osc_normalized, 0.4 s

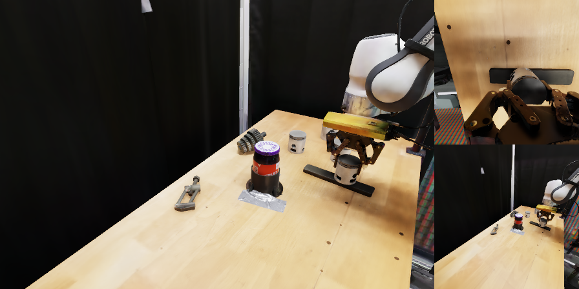R 490 -91 56, -2 1 -100, 100 -6 -2, 58. Camera 412 612 475, 53 -69 -48, -80 -60 -3

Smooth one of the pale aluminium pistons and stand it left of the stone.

[0.104, -0.009, -0.010, 0.000, 0.000, 0.000, 0.61]
